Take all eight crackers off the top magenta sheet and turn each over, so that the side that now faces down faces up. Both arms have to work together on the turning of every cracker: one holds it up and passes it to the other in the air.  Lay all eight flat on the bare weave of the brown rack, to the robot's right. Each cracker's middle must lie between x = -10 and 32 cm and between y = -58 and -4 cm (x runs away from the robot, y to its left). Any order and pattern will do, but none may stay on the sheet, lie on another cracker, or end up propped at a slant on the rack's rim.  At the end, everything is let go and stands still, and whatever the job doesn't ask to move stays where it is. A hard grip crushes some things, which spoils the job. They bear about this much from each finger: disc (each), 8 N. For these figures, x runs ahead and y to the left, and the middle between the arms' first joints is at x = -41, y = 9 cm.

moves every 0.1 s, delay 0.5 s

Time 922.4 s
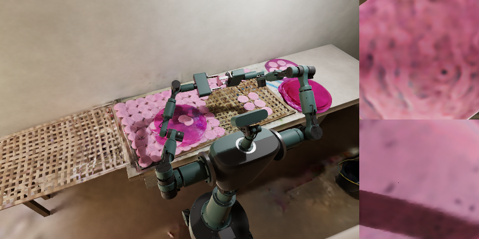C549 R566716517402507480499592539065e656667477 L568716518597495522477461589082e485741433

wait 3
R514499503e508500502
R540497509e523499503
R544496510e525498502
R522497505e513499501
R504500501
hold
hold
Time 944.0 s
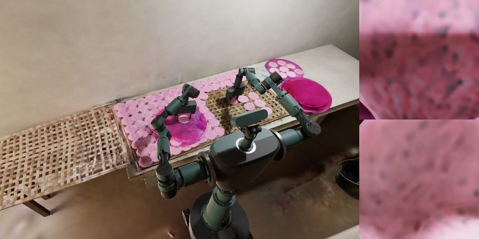C549 R608789545500600500586500551066e623692477 L512780493497600499599503517083e475727434

R500500500500500500505 L500500500500500500495
L500500500500500500495
L500500500500500500495
L500500500500500500495
L500500500500500500495
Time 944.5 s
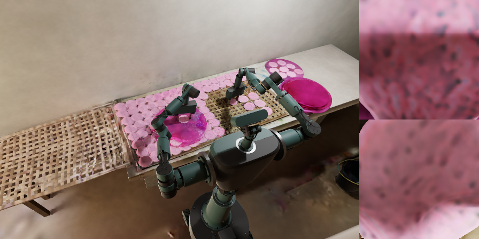C549 R608789545500600500586500551077e623692477 L512780493497600499599503517080e475727434

L500500500500500500495
L500500500500500500495
L500500500500500500495
hold
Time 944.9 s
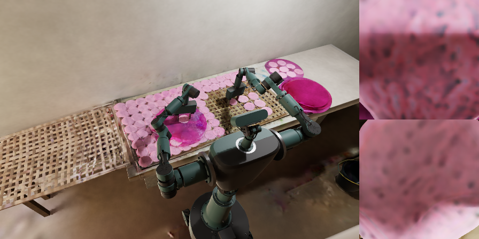C549 R608789545500600500586500551079e623692477 L512780493497600499599503517073e475727434

hold
hold
hold
hold
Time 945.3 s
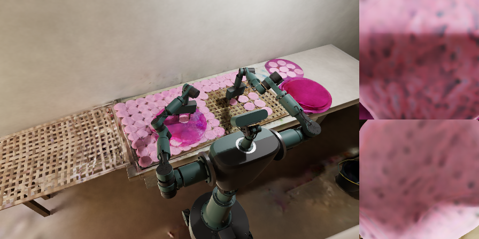C549 R608789545500600500586500551079e623692477 L512780493497600499599503517066e475727434

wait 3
R500494500 L500495500
R500488500 L500490500
R500486500 L500488500
R500486500 L500488500e509508501
R500486500 L500488500e511511501
R500486500 L501490500
R501486501 L501489500
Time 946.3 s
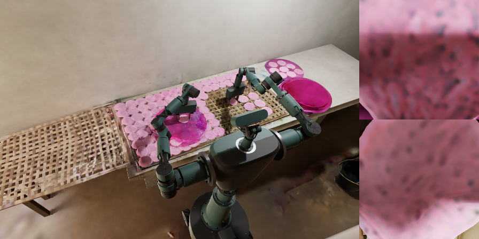C549 R608788545499600500586501551079e623692477 L512779493497600499599503517066e475726435

R501489500 L500491500
R500496500 L500496500e508507501
Le507509500
hold
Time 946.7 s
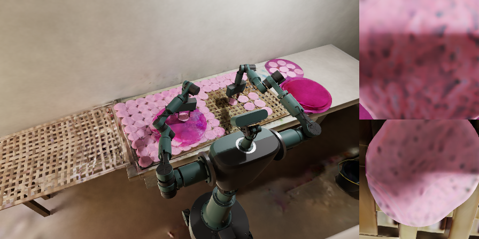C549 R607782545499600500586500552079e623689476 L512774493497600499598503517066e478727435

hold
hold
L506500501500499497500e500501500
L525501504500495488500e501503500
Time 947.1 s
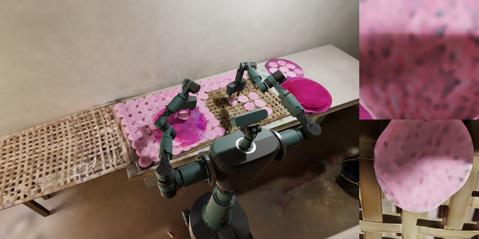C549 R607778545499600500586500552079e624688475 L512771493497600499598503517066e480727435

L549500506499490476500e502506500
L569492509497485466500e504510499
L580477512494480459500e506512499
L584458515490477453500e506513499
L578441519485476450500e508513498
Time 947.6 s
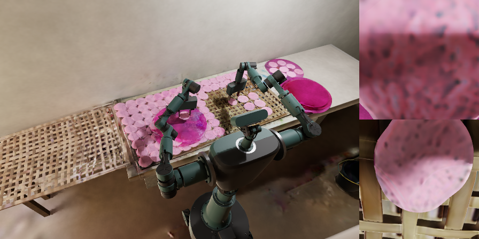C549 R607778545499600500586500551079e624688475 L514771493502600500598498518066e480728435

L562427524480476450500e509513498
L541422529477478452500e509512498
L521425531476481455500e508511498
L505437530478485462500e507510498
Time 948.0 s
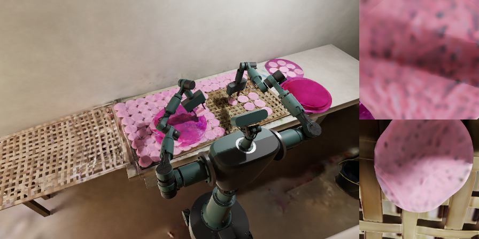C549 R607778545499600500586500551079e624688475 L545764498554584501575451544065e482732435

L496453524483490472500e506507498
L495474515490495484500e504503499
L498491505496498494500e501501500
hold
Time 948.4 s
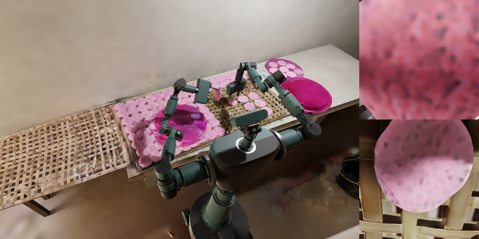C549 R607778545499600500586500551079e624688475 L569732509596527511508439579065e485738434

hold
hold
hold
R497499495497500504500e504498502
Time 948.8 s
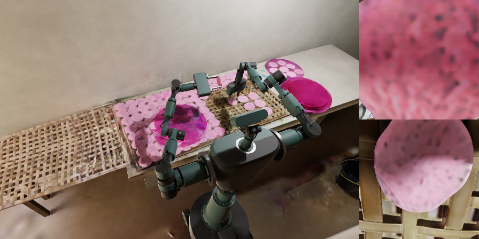C549 R607778545499600500586500551079e624688475 L568715518597495522478461590065e487741433

R487496483491501515500e514491506
R472486471485501529500e527483510
R458465466483501542500e540477512
R451437469484501552500e550474511
R453409476488502557500e555475508
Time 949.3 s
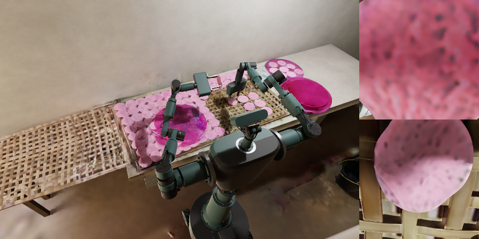C549 R607778544498600499586503551079e626686476 L568715518597495522478461589065e487741433

R464389486493503557500e556476504
R483388495498504552500e552482501
R497406499501504541500e540487499
R504441501501503524500e525493498
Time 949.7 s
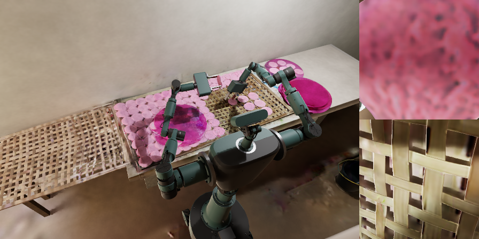C549 R590763530442578476565562544079e640679479 L568715518597495522478461589065e487741433

R502478500500501508500e509497499
R501496500
hold
hold
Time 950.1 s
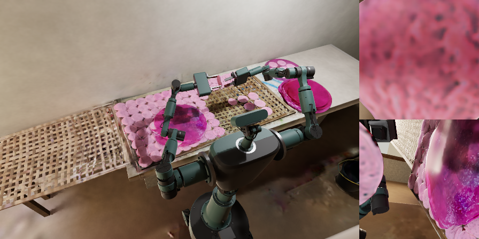C549 R580717526404515477505592539079e659671481 L568715518597495522478461589065e487741433

hold
R484502492500500501500e492498497
R457508474e477494491
R453510469e474494490
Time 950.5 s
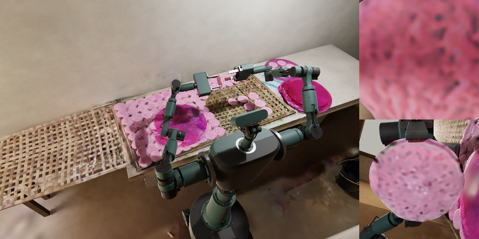C549 R580711526403507478498592539079e662669480 L568715518597495522478461589065e487741433

R477505483e487498495
R496501497
hold
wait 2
R500500500500500500495
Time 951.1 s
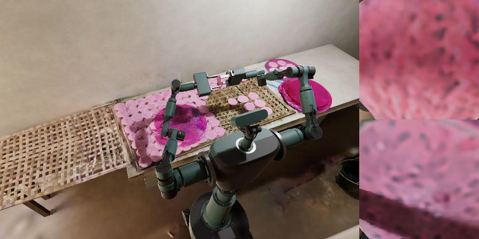C549 R566714517403506477497592538079e657667478 L568715518597495522478461589065e487741433

R500500500500500500495
R500500500500500500495
R500500500500500500495
R500500500500500500495
R500500500500499500495
R500500500500500500495
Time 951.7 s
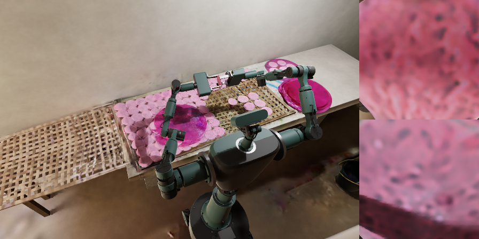C549 R566714517403506477497592538075e656667477 L568715518597495522478461589065e487741433

R500501500500500500495
hold
hold
hold
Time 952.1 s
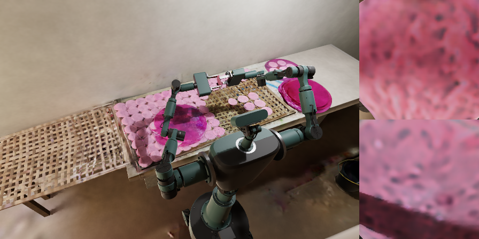C549 R566714517403506477497592538069e656667477 L568715518597495522478461589065e487741433

hold
hold
hold
hold
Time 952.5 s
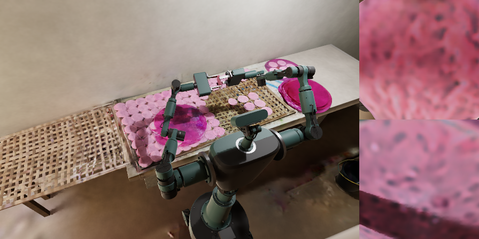C549 R566714517403506477497592538065e656667477 L568715518597495522478461590065e487741433

hold
L500501500500500500518
L500501500500500500518
L500500500500500500506
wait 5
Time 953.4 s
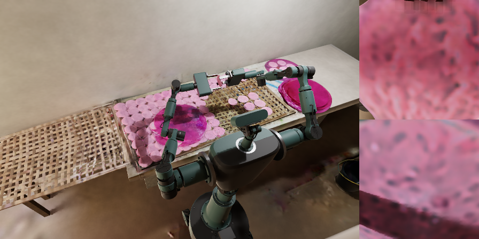C549 R566714517403506477497592538065e657667478 L568715518597495522478462590083e487741433

hold
hold
R514498504e508499501
R539497510e522499503
R543498510e525500503
R522499506e513500502
R505499502
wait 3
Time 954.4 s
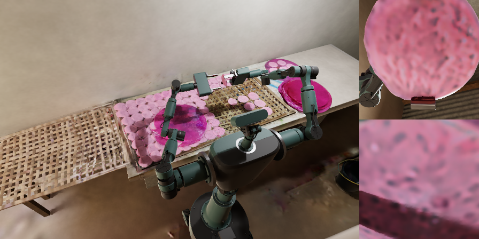C549 R576714520403506477497592538065e661667478 L568715518597495522478462590083e487741433

R497513496499499495500e494500499
R492547489498497481500e479500496
R495585482499496464500e461501491
R511610480502496451500e448502485
R535616487506497444500e440507479
R557602499511498443500e437511474
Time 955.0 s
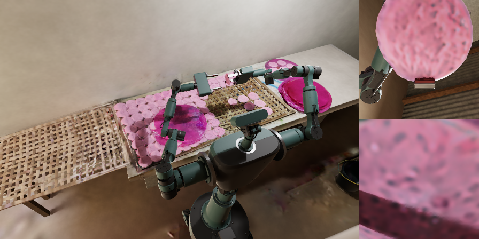C549 R579715520403508477499592538065e660667478 L568715518597495522478462590083e487741433

R571575515517499446500e442514471
R568543525519498454500e451514470
R555517527517498466500e465512476
R532504519512499480500e479508484
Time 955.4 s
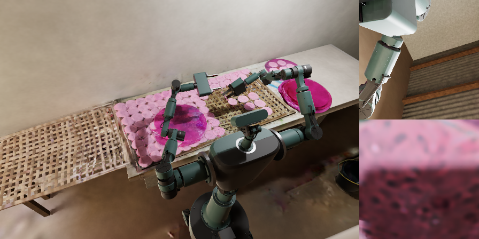C549 R584759513432568474556572540065e643669472 L568715518597495522478462590083e487741433

R510500507505500493500e492503494
R502500502
hold
hold
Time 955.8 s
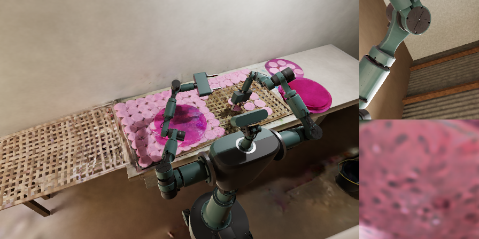C549 R610781520487599492585515550065e624673463 L568715518597495522478462590083e487741433

hold
R500508500e498504503
R500522500e496510507
R500525499e496511508
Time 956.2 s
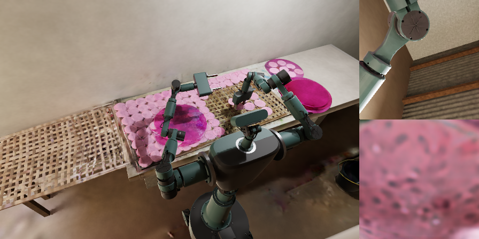C549 R615782524499600500586501551065e619675460 L568715518597495522478462590083e487741433

R500512499e498506504
R500502500
hold
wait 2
R500500500500500500514
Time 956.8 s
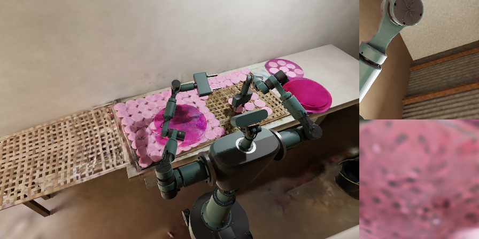C549 R616789524500600500586500551065e618677461 L568715518597495522478462590083e487741433

R500500500500500500514
R500500500500500500505
hold
hold
hold
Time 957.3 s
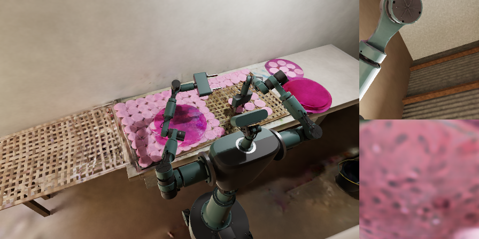C549 R616789524500600500586500551070e618678461 L568715518597495522478461590083e487741433

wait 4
R500494500
R500488500
R500487500
R500487500
R500486500
R500486500
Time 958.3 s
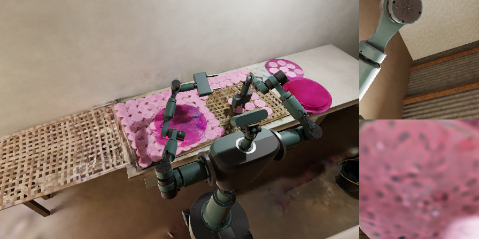C549 R616789524500600500586500551079e618678461 L568715518597495522478462590083e487741433

R500486500
R500489500
R500495500
hold
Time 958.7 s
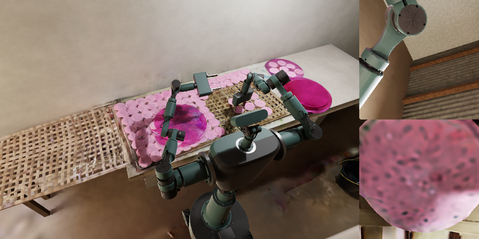C549 R616783524499600500586500551079e619675459 L568715518597495522478462590083e487741433

hold
hold
R498481509503500500500e500496495
R495431528511500498500e501487480
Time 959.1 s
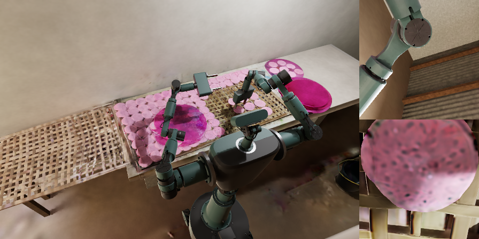C549 R616778524499600500586500551079e619673458 L568715518597495522478462590083e487741433

R494377537521501497500e502478464
R497348526525502495500e503476454
R501357505523504495500e503481457
R502407494516503496500e502489470
R501463495507501498500e501495487
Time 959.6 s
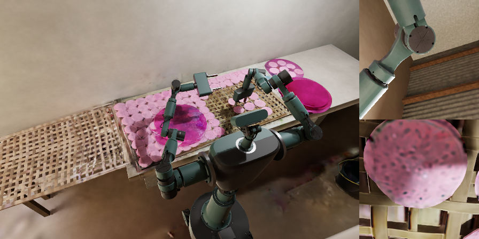C549 R615765529501600507586496551079e620671453 L568715518597495522478462590083e487741433

R500493499
hold
hold
hold
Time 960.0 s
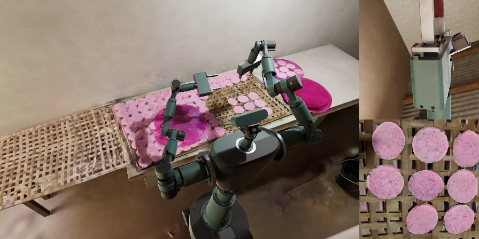C549 R614713535507593536587477543079e620664440 L568715518597495522478462590083e487741433

hold
hold
hold
hold
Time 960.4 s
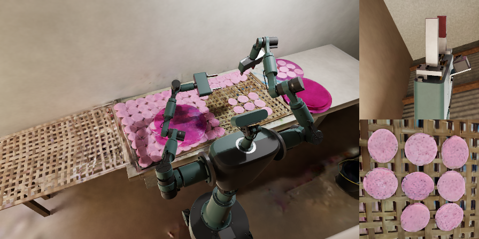C549 R614708534509592539587474542079e621663437 L568715518597495522478462590083e487741433

hold
hold
hold
hold
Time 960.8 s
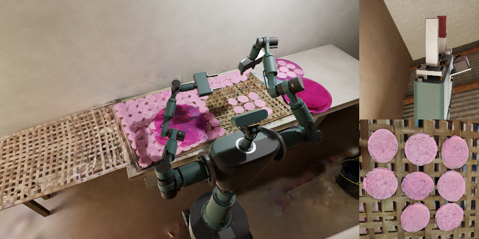C549 R614708534509592539587474542079e621663437 L568715518597495522478462590083e487741433

hold
hold
hold
hold
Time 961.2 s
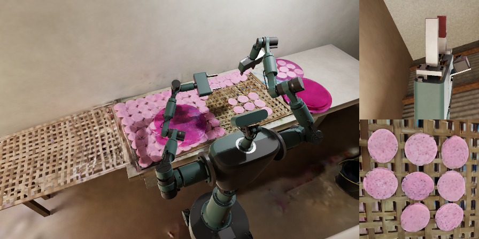C549 R614708534509592539587474542079e621663437 L568715518597495522478462590083e487741433

done
